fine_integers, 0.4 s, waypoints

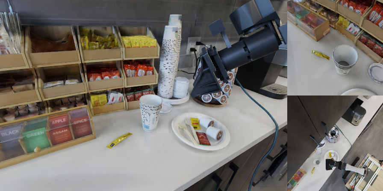R 450 234 230, 61 54 -58, 67 -75 0, 74. Camera 180 544 405, 79 -39 -47, -43 -90 2
45013,23434,22999,-23691,-9075,-12221,7372

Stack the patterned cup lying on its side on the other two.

44918,23206,22483,-23835,-8990,-12015,7397
